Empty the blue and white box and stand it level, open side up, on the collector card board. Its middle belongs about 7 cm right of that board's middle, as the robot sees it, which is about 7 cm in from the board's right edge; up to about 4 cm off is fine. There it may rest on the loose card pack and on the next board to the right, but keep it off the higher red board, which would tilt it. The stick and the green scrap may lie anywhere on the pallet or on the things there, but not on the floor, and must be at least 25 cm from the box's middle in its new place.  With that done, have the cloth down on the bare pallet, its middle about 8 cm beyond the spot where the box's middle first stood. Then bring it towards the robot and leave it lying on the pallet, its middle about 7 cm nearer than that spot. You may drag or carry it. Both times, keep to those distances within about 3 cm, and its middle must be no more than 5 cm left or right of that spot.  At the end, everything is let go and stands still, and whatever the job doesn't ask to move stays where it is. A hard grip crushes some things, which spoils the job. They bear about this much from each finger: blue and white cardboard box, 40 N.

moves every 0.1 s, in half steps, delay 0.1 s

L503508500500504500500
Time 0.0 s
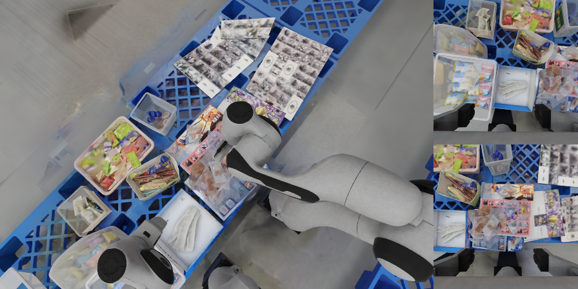C574 R517717316498600499563502578079e610633245 L445716227500600503558498582079e538633156

L504516501500510500500
L511538502500524500500
L519558503500536500500
L526580505499544499500
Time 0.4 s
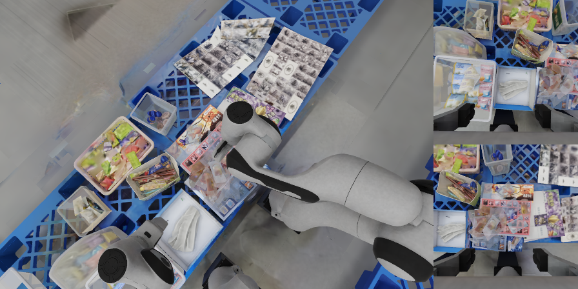C574 R517717316498600499563502578078e610633245 L445716227500600503561498579079e538633156

L529592504499550499500
L529598504497552497494
L526600505497554497494
L526600505496554499500
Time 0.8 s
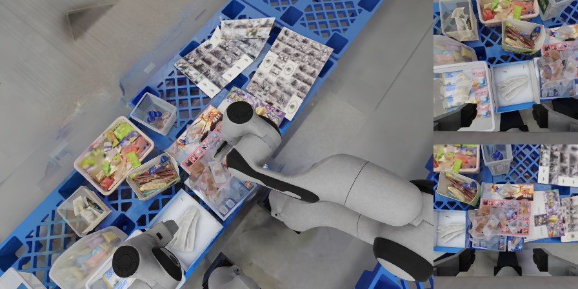C574 R517717316498600499563502578078e610633245 L450728228500600504579497561070e535632155

L524600506496556499500
L524600506496556499500
L524598503494556497500
L524598503494554497496
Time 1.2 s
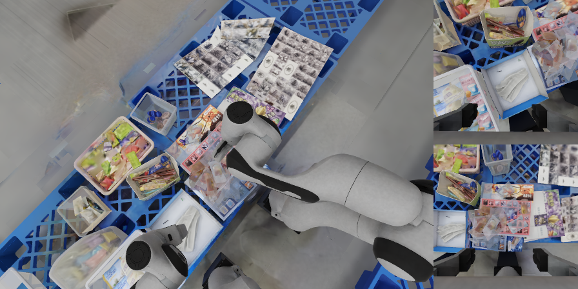C574 R517717316498600499563502578078e610633245 L453740229501600503593498538071e528630157

L524600503494554497500
L524600503494556497500
L527602503494556497500
L527602503494556497500
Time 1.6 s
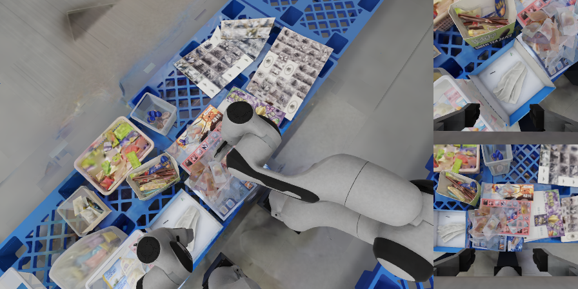C574 R517717316498600499563502578078e610633245 L457752229502600502599498512065e519627163

L526602502494556497500
L526602502494556497496
L526602502493554499500
L525608499494552500500
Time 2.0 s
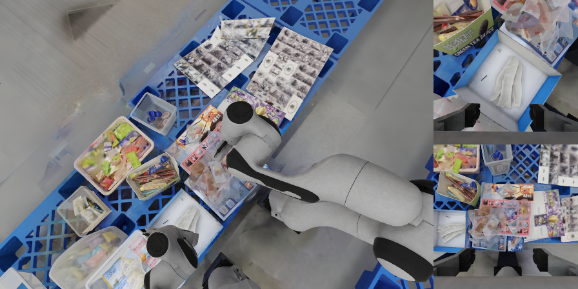C574 R517717316498600499563502578078e610633245 L461764230502600501599498484060e508626175

L525612499494550500500
L520594496496538499500
L514598494494528500500
L508594500493520502500
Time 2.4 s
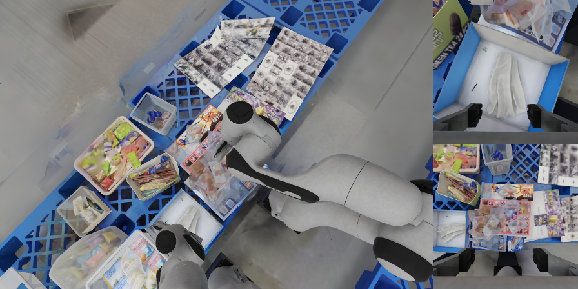C574 R517717316498600499563502578078e610633245 L464775231502600501593498464059e500628190

L503592503496516502500
L500572503496510499500
L496568502497506497500
L496560502
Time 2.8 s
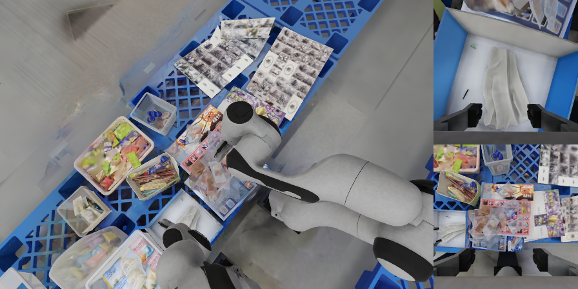C574 R517717316498600499563502578078e610633245 L466786230500600500589500455059e490634205

L497554503
L500550503500502500500
L501546501
L501542501
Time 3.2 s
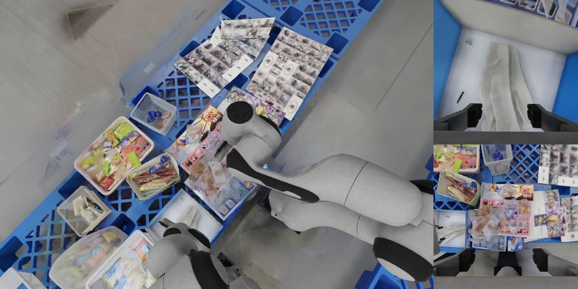C574 R517717316498600499563502578078e610633245 L465791231500600500589500455059e483639210

L501540501
L501538501
L501538501
L501532501
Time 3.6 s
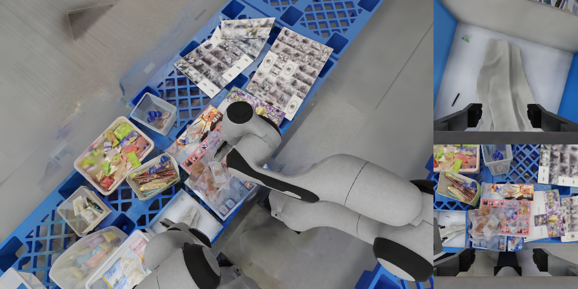C574 R517717316498600499563502578078e610633245 L465795231500600500589500455059e479642213

L501528501
L501522501
L501518501
L501516501
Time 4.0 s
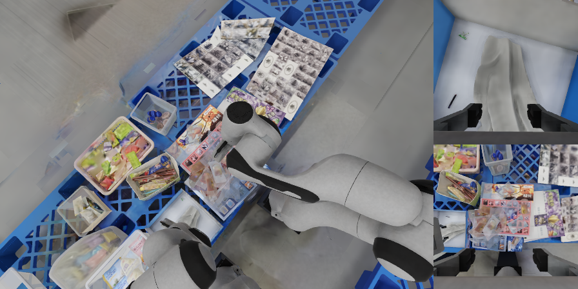C574 R517717316498600499563502578078e610633245 L465796231500600499589500455059e477644215

L501516501
L501514501
L501512501
L501508501
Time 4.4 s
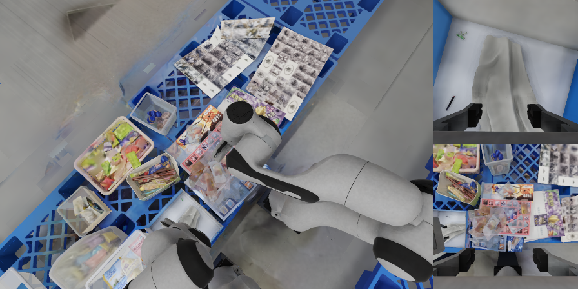C574 R517717316498600499563502578078e610633245 L465797231500600500589500454059e476645215

hold
hold
hold
L499496499
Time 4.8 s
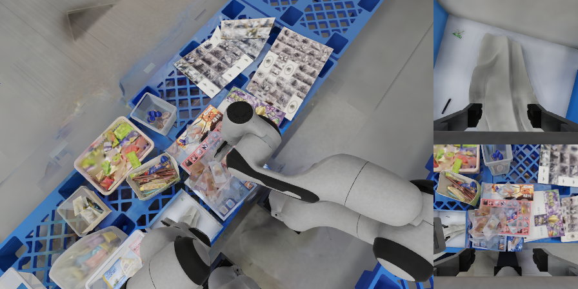C574 R517717316498600499563502578078e610633245 L465799231501600500589499454059e474646216

L499496499
L499496499
L499496499
L499496499
L499496499
L499496499
L500496500
L500496500
L500496500
L500496500
L500496500
L500496500
L500496500
L499500501
L497508503
L496514504
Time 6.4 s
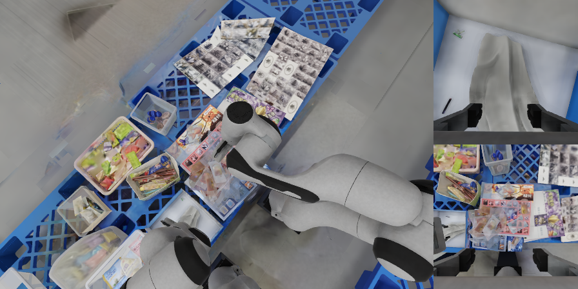C574 R517717316498600499563502578078e610633245 L465799231501600500589499454059e474646216

L496520504
L496522504
L497524503
L499528501
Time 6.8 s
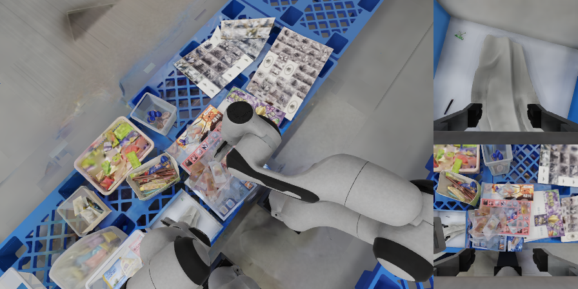C574 R517717316498600499563502578078e610633245 L465799232500600500588500453059e474646216

L500530500
L499532499500498500486
L499534499500498500486
L499534499499498499494
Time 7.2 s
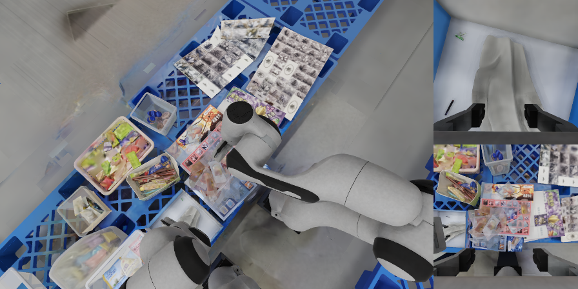C574 R517717316498600499563502578078e610633245 L465799232500600501588501453043e474647216

L500532500499498499510
L500528500
L500526500
L500526500
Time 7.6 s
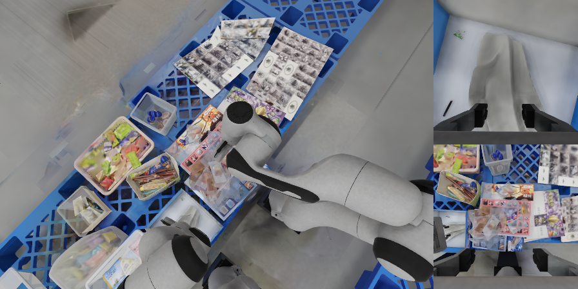C574 R517717316498600499563502578078e610633245 L465800232500600501588501453045e473648217

L500532500499498499485
L501532499499498499485
L501528499
L503522497499498499507
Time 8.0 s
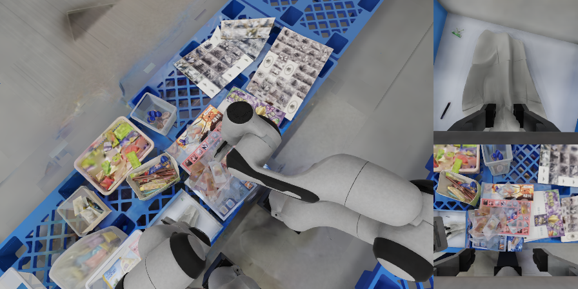C574 R517717316498600499563502578078e610633245 L464802232499600501588501453026e471650218

L503516497
L503514497
L503514497
L503516497499498499485
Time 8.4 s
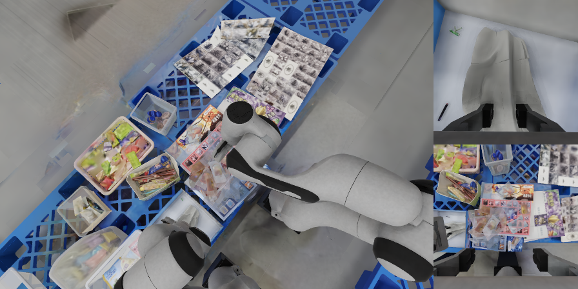C574 R517717316498600499563502578078e610633245 L464803232499600501588501453029e470651219

L503514497499498499485
L504516496497498497494
L508516494
L508514494
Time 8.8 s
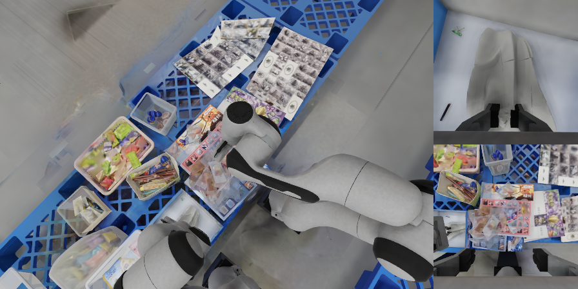C574 R517717316498600499563502578078e610633245 L464803232498600501588502453013e470651219

L508512494
L508510494497498497488
L508508494497498497488
L508508494497498497489
